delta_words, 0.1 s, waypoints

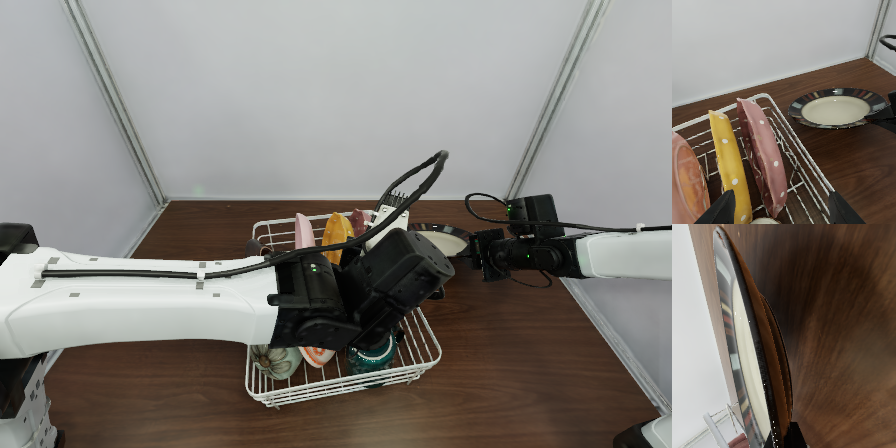R 285 489 485, -35 68 65, 12 72 -69, 4. L 73 338 343, 24 35 90, 95 10 -29, 55. Camera 582, 0 63 77, 100 0 0

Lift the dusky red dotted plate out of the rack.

R right 10 up 20 away 30 tipaway 9 cw 1 tipleft 3 close 4 L down 32 near 2 tipnear 3 tipleft 2
